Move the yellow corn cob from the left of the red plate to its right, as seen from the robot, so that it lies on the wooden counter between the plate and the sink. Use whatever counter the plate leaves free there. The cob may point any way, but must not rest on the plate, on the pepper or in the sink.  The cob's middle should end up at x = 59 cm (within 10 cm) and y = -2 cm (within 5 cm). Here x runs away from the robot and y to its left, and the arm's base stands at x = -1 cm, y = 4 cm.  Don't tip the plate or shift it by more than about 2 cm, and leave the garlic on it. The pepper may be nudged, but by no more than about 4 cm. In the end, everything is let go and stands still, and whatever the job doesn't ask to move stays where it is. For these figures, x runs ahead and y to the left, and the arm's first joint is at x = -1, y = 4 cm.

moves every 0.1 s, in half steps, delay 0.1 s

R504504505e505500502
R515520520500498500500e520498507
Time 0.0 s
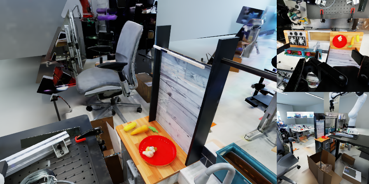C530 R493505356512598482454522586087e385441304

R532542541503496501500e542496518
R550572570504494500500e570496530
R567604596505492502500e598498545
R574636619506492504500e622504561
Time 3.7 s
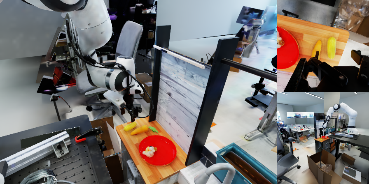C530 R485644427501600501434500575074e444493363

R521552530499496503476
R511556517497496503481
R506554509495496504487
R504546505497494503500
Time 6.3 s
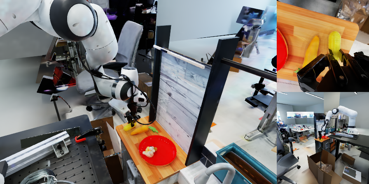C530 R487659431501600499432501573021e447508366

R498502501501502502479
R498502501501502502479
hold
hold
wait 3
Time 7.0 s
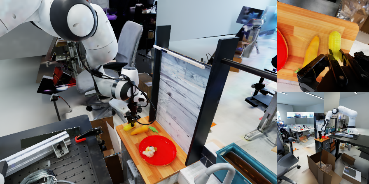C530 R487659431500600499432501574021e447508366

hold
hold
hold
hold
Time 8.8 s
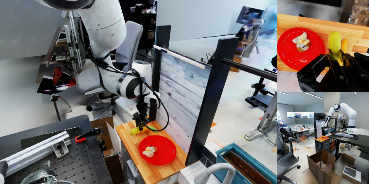C530 R500643403497600498441500581021e453489351

R516466427502508495490
R519468423504508494490
R523470413504510494490
R518470428504506494490
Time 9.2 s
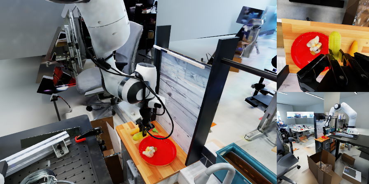C530 R504643393497600499445500583021e455486346

R520474425502508495490
R521476423502508495490
R526478414502508495490
R518478432502506495490
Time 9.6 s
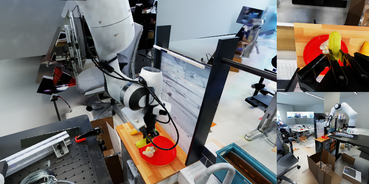C530 R508643382497600499448500585021e458485341

R521482429502508495490
R522486426503508492490
R527492416503510492490
R529506411501510493490
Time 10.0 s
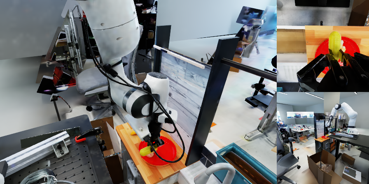C530 R513644371497600499452500587021e460486336

R530518413502508495490
R527528422502508495490
R517522452504506494490
R515530472503502492490
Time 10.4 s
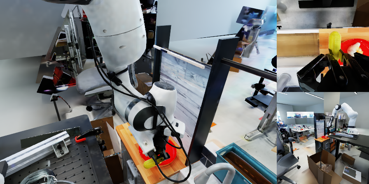C530 R516648359497600499455500590021e463488331

R513532488503500492490
R513536495501500493490
R516532496501500493490
R517528495501500493490
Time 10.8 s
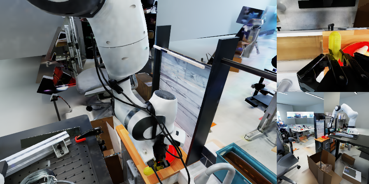C530 R515654357496600499456499590021e466492330

R518522497501500493490
R516518498501500493490
R516514498501500493490
R516510498501500491490
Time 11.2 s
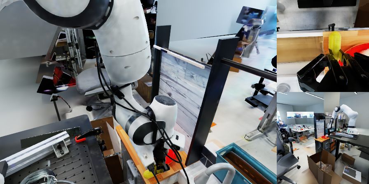C530 R516658357496600499456499590021e467495331

R516510498501500491490
R514510497501500491490
R514506497501500493490
R514502498501500493490
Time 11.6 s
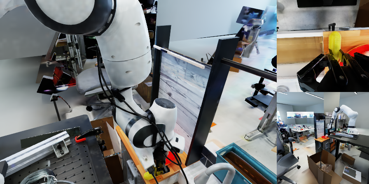C530 R516659357497600500456499590021e468497331

R512500497501500493490
R512502497501500493490
R510502498500500494490
R510502498500500494490
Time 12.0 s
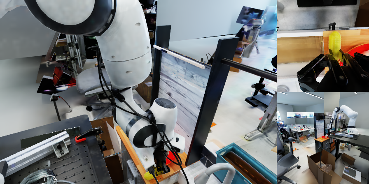C530 R516659357497600500456499590021e468497331

R509502496500500494490
R506502498
R503500497
hold
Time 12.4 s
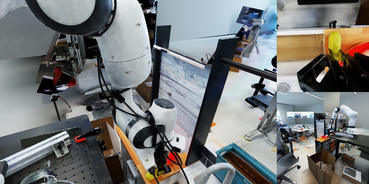C530 R518659357500600500455500590021e468498332

hold
R495500498
R495500498
R495500498
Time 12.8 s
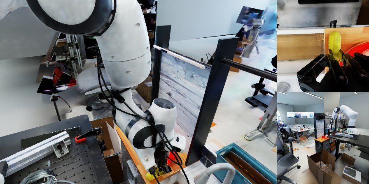C530 R518659357500600500455500589021e467498332

R495500498
R495500498
R495500498
R495500498501500502526
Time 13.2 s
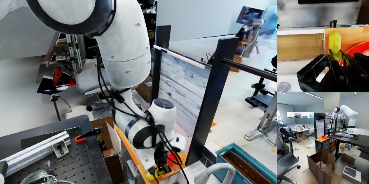C530 R518659357500600500456500590021e467498332

R496500500501498502526
R496500500501498502526
R498498501500498500517
R506490504502498499507
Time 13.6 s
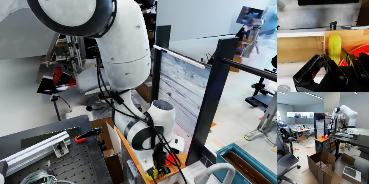C530 R516661356499600499456500590048e468498332

R509488505
R509488505
R508488503
R506490504
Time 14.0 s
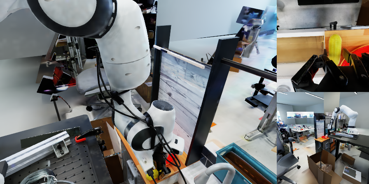C530 R517661356500600500456500590048e468498332

R503492503
R501494502
hold
R496482500
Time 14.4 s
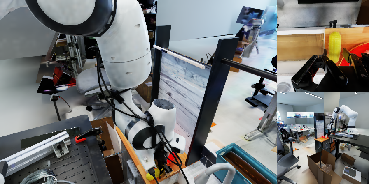C530 R518659357500600501455500590048e467497331

R495464498
R495432498
R490404496
R485386491497502503540
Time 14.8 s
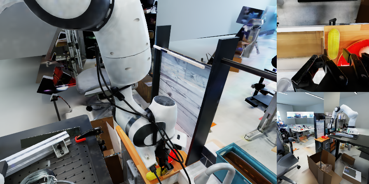C530 R520653358502600502455499589048e466492330

R481378490495502504540
R478392487496500506537
R476408488496502506527
R476436488498502505518
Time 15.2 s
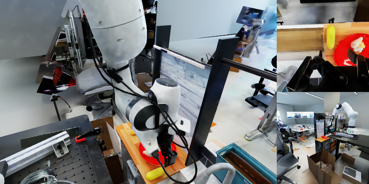C530 R520637358502600501455500589079e461481328

R478456489498502505508
R479478491
R482490492
R485496495
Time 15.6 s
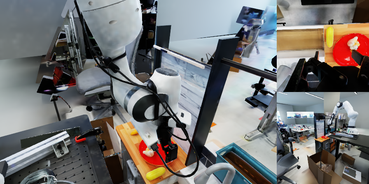C530 R519632357502600501455500589087e458476326

R488498496
R488496496
R490496497
R493496499
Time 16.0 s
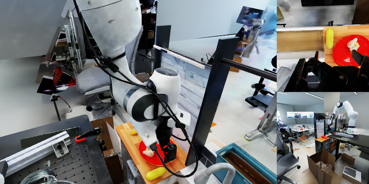C530 R518632357500600500455500589087e458475326

R496496500
R498498501
hold
hold
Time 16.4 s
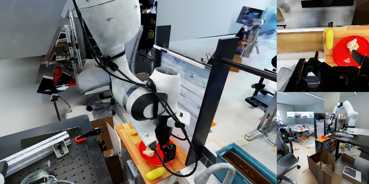C530 R517632357500600500456500590087e457475326

hold
hold
hold
hold
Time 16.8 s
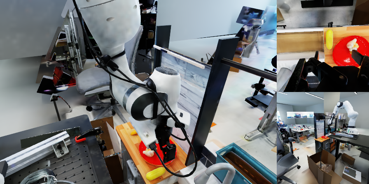C530 R517632357499600500456500590087e457475326

hold
hold
hold
hold
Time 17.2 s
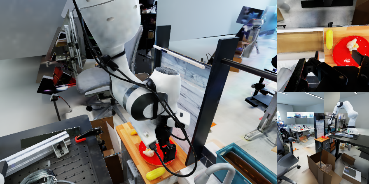C530 R517632357499600500456500590087e457475326

hold
hold
hold
hold
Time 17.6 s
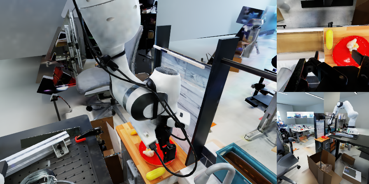C530 R517632357499600500456500590087e457475326

done
